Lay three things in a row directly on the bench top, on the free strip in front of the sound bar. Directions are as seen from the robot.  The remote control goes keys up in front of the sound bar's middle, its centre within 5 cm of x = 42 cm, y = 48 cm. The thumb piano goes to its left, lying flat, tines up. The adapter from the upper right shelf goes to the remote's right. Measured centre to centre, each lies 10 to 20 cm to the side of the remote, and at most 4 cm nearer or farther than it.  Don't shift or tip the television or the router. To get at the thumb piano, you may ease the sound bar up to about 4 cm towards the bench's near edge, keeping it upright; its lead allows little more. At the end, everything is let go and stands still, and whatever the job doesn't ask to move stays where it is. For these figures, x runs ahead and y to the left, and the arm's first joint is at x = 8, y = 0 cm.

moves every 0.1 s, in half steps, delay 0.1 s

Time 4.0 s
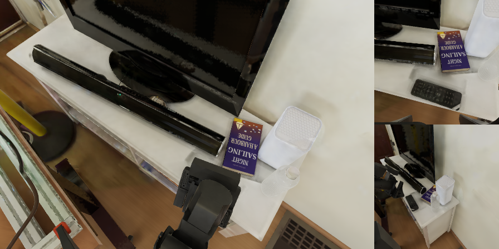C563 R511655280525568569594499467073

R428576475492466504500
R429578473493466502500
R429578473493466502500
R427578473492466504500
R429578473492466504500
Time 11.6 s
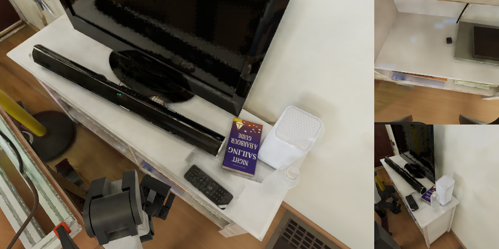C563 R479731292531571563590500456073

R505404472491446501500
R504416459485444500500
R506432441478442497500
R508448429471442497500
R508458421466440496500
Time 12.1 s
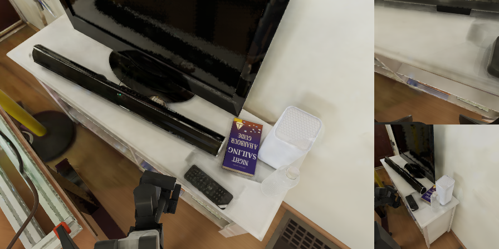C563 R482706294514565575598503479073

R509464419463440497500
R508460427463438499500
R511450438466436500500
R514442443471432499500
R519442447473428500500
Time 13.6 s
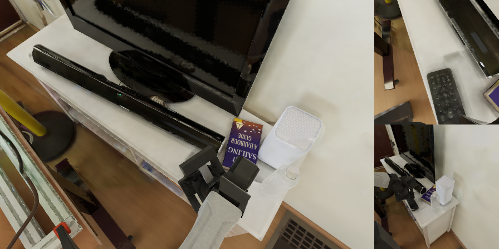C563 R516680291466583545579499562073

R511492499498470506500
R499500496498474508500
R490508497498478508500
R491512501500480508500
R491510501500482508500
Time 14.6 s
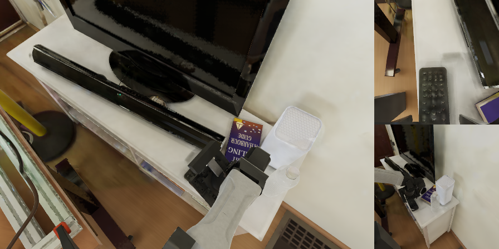C563 R520684294458583536566500575073

R488504505503492505500
R490500505503494505500
R492494506505494504500
R492494506505494504500
R492494506505496504500
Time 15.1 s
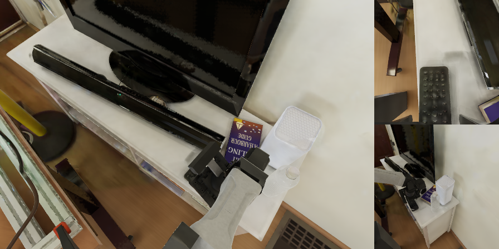C563 R520685293457583535565502576073

R492492506505496504500
R492494504503496503500
R495494503
R496496501
R494498498
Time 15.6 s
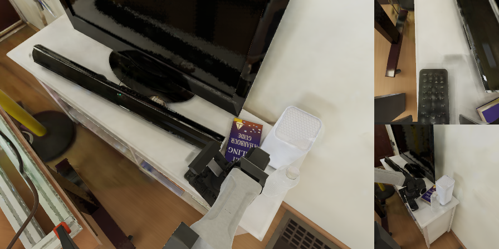C563 R519685295456582537564500577073

R494500494
R495500494
R495502494
hold
hold
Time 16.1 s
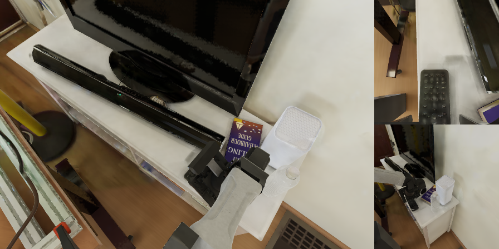C563 R519685294455582536564501577073

hold
R496514501
R492526504
R491534503
R492536504
R495536503
R498532506
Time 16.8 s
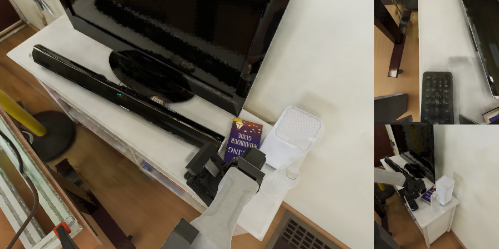C563 R517687294454582534562502578073

R500532508
R498532508
R498532506
R499528504
R501522504
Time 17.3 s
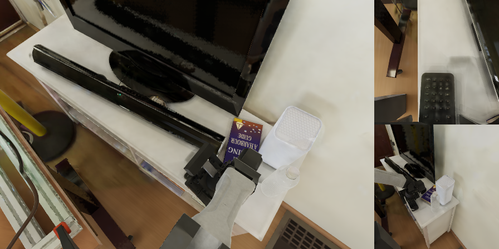C563 R516691295454582534562502578073

R501518504
R501514503
R500514500
R500514500
R500514500
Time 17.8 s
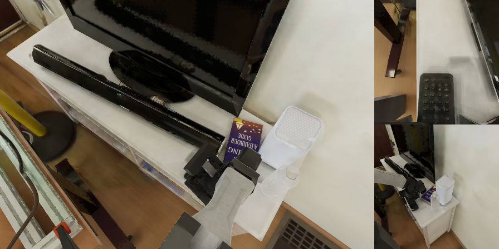C563 R516691295454582535562501578073

R500512500
R502508501
R502504501
hold
hold
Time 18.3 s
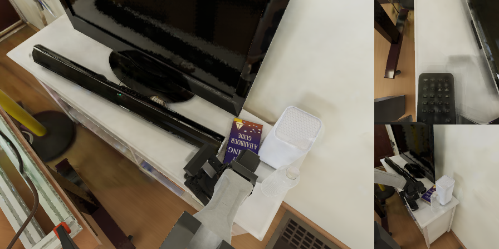C563 R516693295455582536564501577073

hold
hold
R501500498499500502460
R501500498499500502460
R501500498499500502460
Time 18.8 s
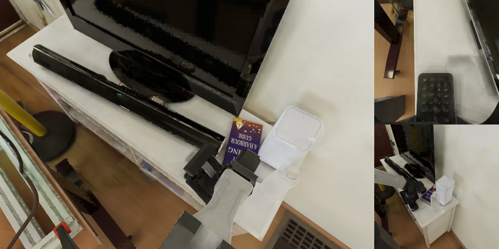C563 R516693296455582536564501577053

R501500498500498500460
R501500498500500500460
R501500498500500500460
R495478496
R489456496
R470436507
R454416521
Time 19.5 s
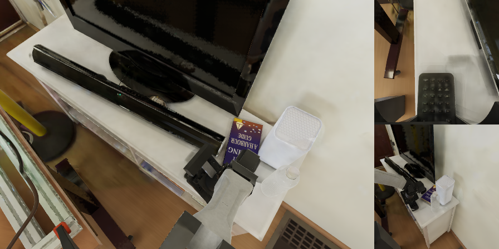C563 R516693295455582535564502577053

R439408542
R438410558506506495490
R442422557506510495490
R441436555504512495490
R443444560506514494490
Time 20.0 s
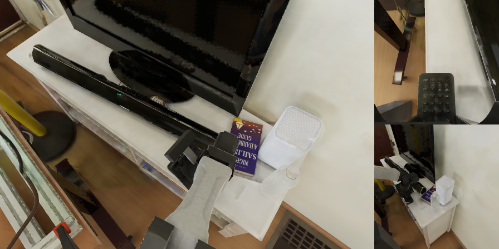C563 R500685302452582530561507579053

R444444571511514493490
R449448582515514492490
R450456591517516493490
R452466594517516493490
R452484594514516494490
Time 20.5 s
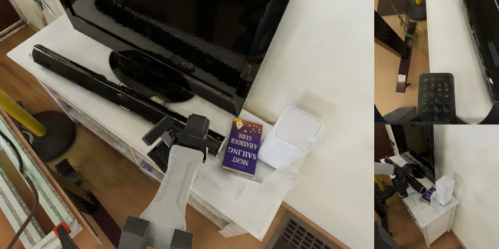C563 R487682310453583531563507577053

R454500594510516495490
R468500582509514497490
R474502576512512495490
R478500569514510496490
R485494562514508496490
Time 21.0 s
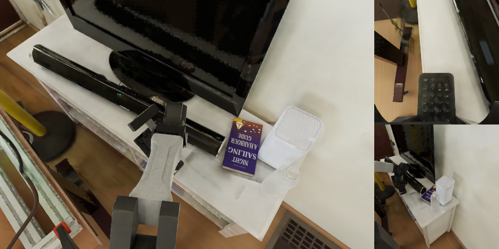C563 R477687321456584532567507574053

R486498557514506496490
R490498551513506498490
R493498548515506498490
R494496546515504498490
R495490542514504496490
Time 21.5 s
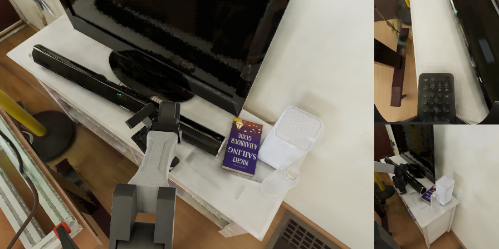C563 R475692324457584533568507573053

R494492538513502498490
R496494534511502497490
R496498532511502497490
R497502530509502499490
R496502526507502498490
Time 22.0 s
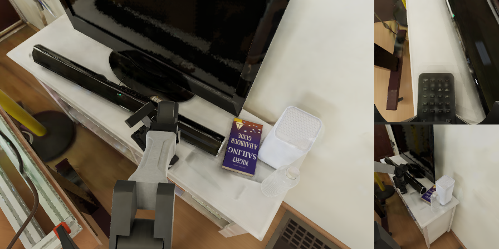C563 R474693327457583535568504573053

R497500522507502498490
R498500520507502498490
R498500520505502497490
R497500518
R497500516
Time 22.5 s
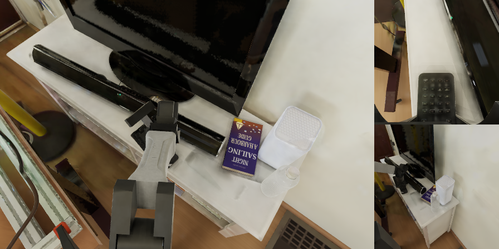C563 R474693328457583537568503573053

R498500514
R500500513
R499498510
R500498506
hold
